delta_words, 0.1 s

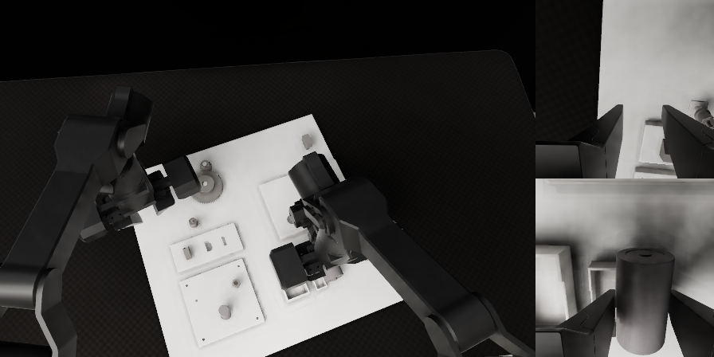R 97 748 190, 0 100 -1, 93 0 36, 31. L -196 704 258, 1 100 -1, 89 0 45, 25. Camera 779, 0 91 42, 100 0 0

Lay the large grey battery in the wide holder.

R right 1 up 1 tipaway 0 close 8 L open 1
